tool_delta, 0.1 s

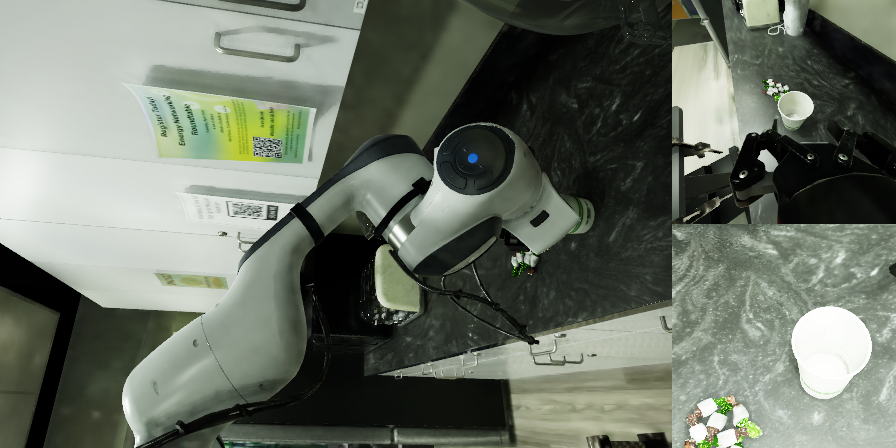R -525 396 372, -69 64 35, 46 0 89, 88. Camera 549, -85 14 50, 17 99 0

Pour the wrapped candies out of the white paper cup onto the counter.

R504499498499499500500
